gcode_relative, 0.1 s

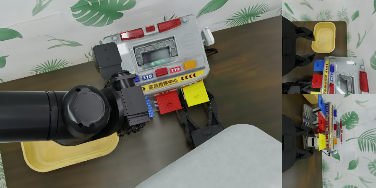R 313 -130 47, 97 -3 -25, -3 -100 -1, 44. L 277 100 152, 3 23 -97, 0 -97 -23, 55. Camera 165 51 1013, 18 -6 -98, -29 -96 0

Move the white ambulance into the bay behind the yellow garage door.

T1 G91 G1 X2.4 Y-0.1 Z-0.3 A0.0 B0.0 C0.0 S30.4
T2 G91 G1 X0.0 Y0.0 Z0.0 A0.0 B0.0 C0.0 S56.1
